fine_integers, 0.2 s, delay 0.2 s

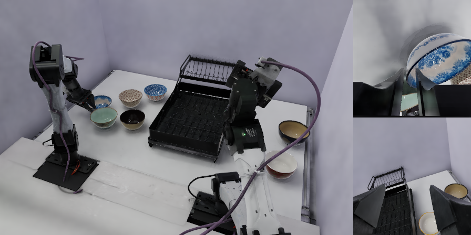R 180 -310 416, 96 -15 25, -6 -94 -33, 76. L 297 412 48, 30 -5 -95, 94 -15 30, 20. Camera -584 -359 820, 75 29 -60, 36 -93 0
18039,-31044,41648,-17783,4513,-23584,7576,29713,41224,4809,22023,18728,2861,1966

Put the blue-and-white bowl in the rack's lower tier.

18037,-31040,41657,-17779,4512,-23584,3111,29660,41274,4752,22036,18788,2847,0
